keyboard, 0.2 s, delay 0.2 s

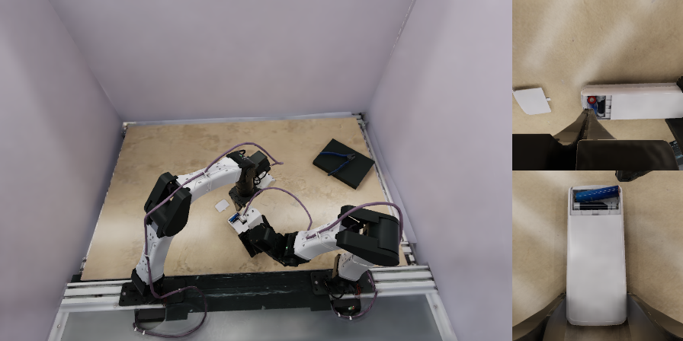R -30 926 346, -54 60 60, 74 0 67, 54. L -75 890 445, 2 100 2, 65 1 -76, 0. Camera 945, -1 83 56, 100 2 0

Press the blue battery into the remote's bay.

R> x40
